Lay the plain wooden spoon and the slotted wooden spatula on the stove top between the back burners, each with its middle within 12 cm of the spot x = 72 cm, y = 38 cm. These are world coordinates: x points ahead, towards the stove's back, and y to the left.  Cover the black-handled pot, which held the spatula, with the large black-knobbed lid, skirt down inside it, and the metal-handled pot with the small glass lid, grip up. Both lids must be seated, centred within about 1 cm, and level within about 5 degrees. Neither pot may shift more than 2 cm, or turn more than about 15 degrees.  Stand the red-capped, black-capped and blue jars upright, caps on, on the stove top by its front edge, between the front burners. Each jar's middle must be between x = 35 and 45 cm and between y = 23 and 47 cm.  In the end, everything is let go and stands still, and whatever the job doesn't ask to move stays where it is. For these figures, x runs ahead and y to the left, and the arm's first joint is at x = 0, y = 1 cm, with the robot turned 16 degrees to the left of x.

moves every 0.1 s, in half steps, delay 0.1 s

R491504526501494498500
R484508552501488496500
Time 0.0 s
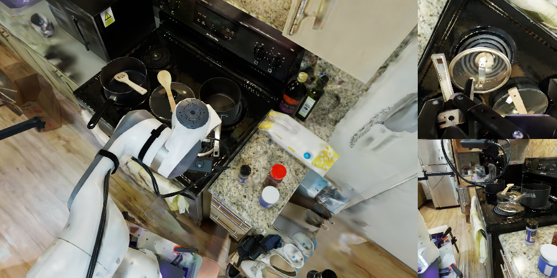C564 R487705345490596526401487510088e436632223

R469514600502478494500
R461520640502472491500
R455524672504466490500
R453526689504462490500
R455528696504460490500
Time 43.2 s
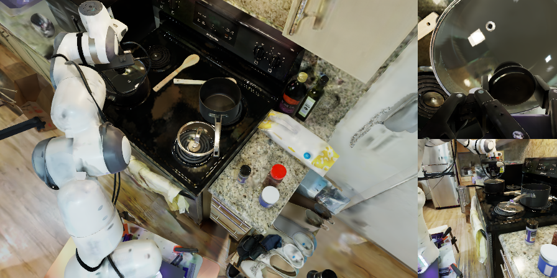C564 R411724443494598521404500472055e431650310

R507510498500500497525
R503506497500500500518
R500496497502500501510
R498490499
R498490499
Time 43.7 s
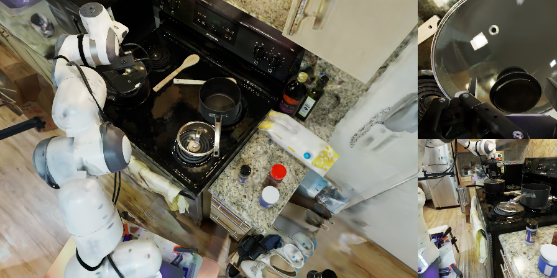C564 R412727443496598520404502473080e431651311

R498490499
R500492497
R500494494
R500496494
R500500494
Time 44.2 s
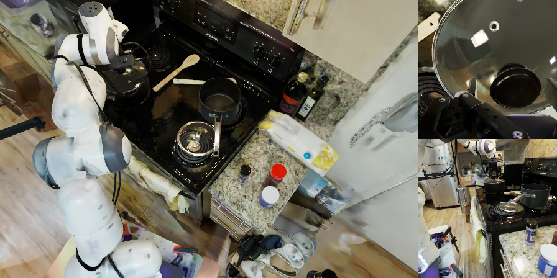C564 R412725444496598521404502473080e431651311

R500502494
R498504493
R498504493
R498502496
R498500496
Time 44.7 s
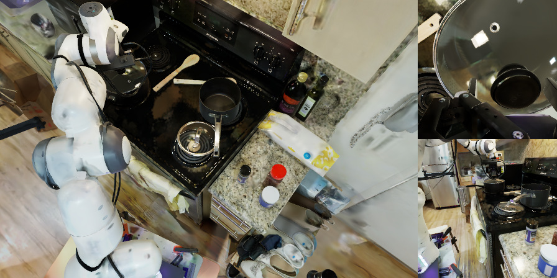C564 R412725443496598521404502473080e431650311

hold
hold
hold
hold
hold
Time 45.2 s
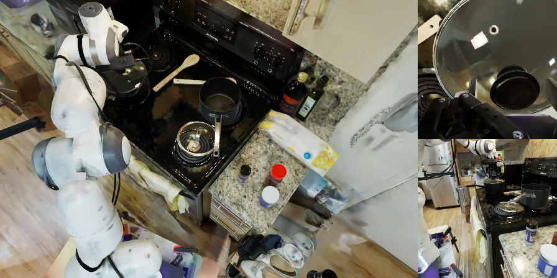C564 R412725443496598521404502473080e431649309

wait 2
R509480492
R519458482
R550452448504506501500
R580452416509512502500
R605470385511518502500
R620486364513520503500
R625502349513522503500
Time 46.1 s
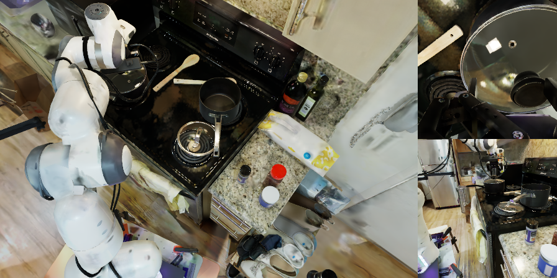C564 R423718436496596526402502478080e435641299

R625510343515522505500
R623512345515522505500
R621510348515522505500
R620508352516522503505
R618504357516520503505
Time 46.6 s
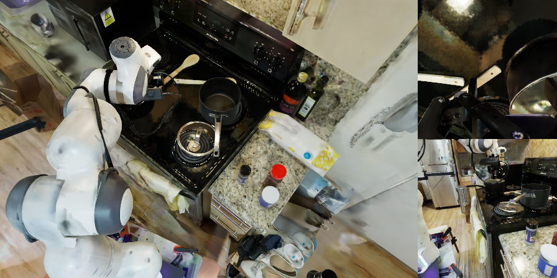C564 R447720412498594535400501493081e442629274

R619504359517520502500
R620502364517518502500
R621500366517518502500
R624498369518516500500
R621496372517516499500
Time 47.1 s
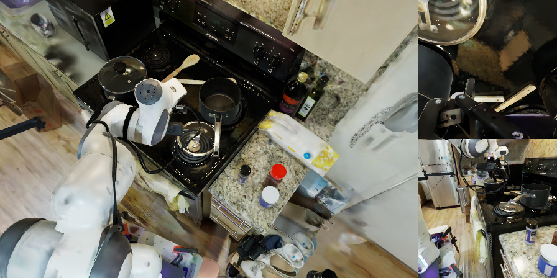C564 R470722387502590544400498509085e446626251

R620496376517516499500
R604494392514514499500
R591494410513510498500
R564490439510506498500
R545490463507502495500
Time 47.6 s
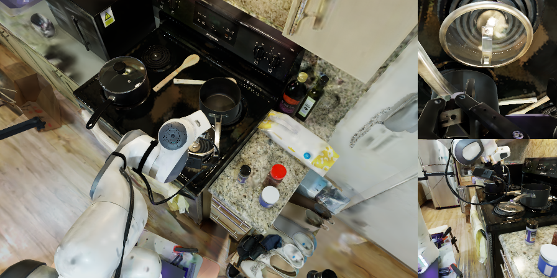C564 R489724367506586551402494520085e446629232

R530488484
R522488496
R521490503
R523490504
R523490504
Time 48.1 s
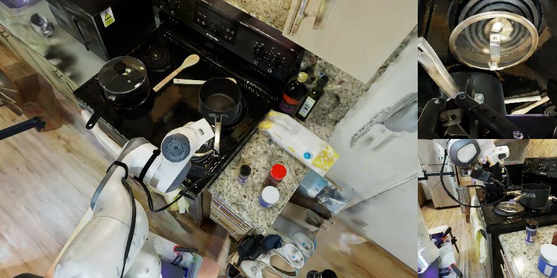C564 R491724363506584553403494522085e445630227

R523490504
R520490504
R516490506
R510492506
R506496505
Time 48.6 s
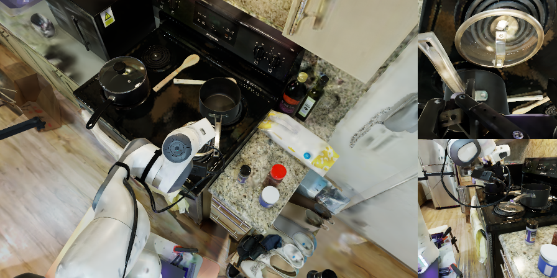C564 R493723363508584554402496521085e445630227

hold
R499504502
R499506502
R499506502
R499506502
R497504500
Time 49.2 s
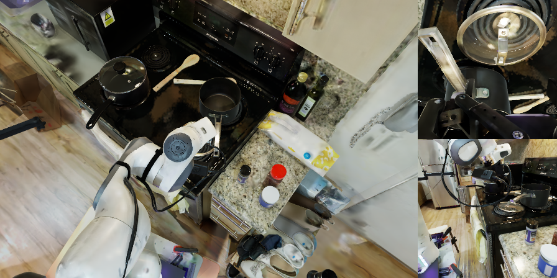C564 R494722363508584554402496521085e446630228

hold
hold
R496498502
R496498502
R496498502
